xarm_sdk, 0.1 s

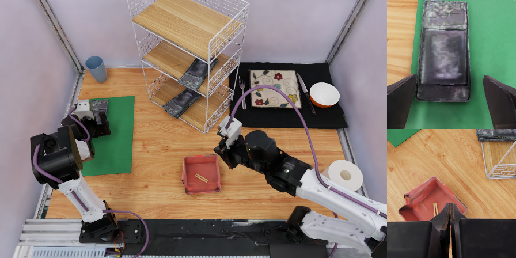R 212 -47 209, 57 71 -41, 78 -63 0, 0. L 416 428 37, 91 6 -41, 8 -100 3, 86. Camera -162 5 971, 51 2 -86, 1 -100 -2
right.set_servo_cartesian([212.2, -46.7, 208.6, -179.7, -66.1, 51.0])
right.set_gripper_position(0)
left.set_servo_cartesian([415.6, 427.8, 37.3, 176.1, -65.6, 8.4])
left.set_gripper_position(839)

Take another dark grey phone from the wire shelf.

left.set_servo_cartesian([451.9, 370.2, 112.6, 181.0, -72.7, -3.0])
left.set_gripper_position(850)
